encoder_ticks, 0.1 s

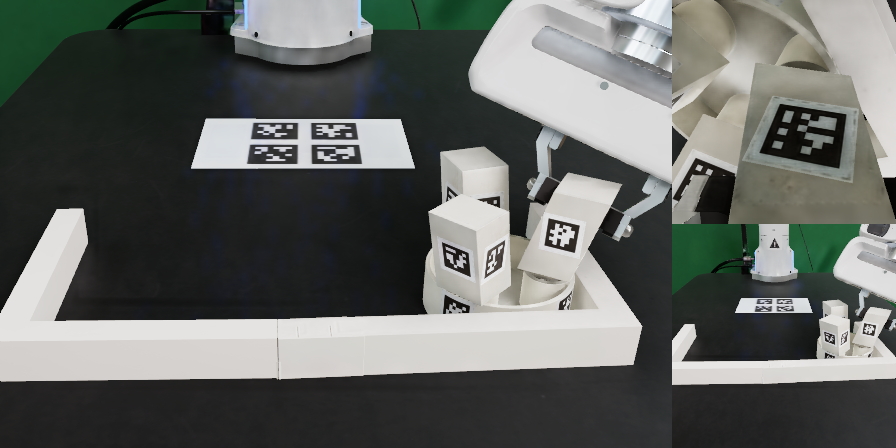R joints 57 48 -42 -110 5 149 98, 617 133 84, 18 -42 -89, 55 79 -27, 33. Camera 1060 -76 312, -88 10 -47, 11 99 2
2692,2598,1572,800,2104,3745,3161,33

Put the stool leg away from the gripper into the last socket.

2690,2627,1563,853,2140,3658,3238,0
